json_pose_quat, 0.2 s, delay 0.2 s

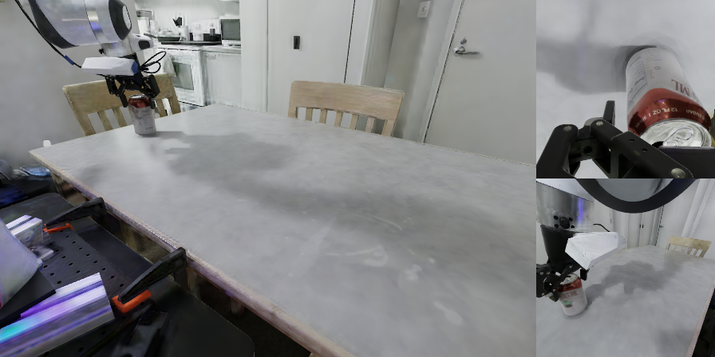R 502 442 87, 20 14 -97, -49 87 2, 88. Camera 26 -421 308, 71 53 -47, 60 -80 0
{"arm": {"position": [0.502, 0.442, 0.087], "rotation": [0.113, -0.251, 0.961, 0.041], "gripper": 0.088}}

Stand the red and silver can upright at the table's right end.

{"arm": {"position": [0.509, 0.445, 0.083], "rotation": [0.124, -0.244, 0.961, 0.032]}}
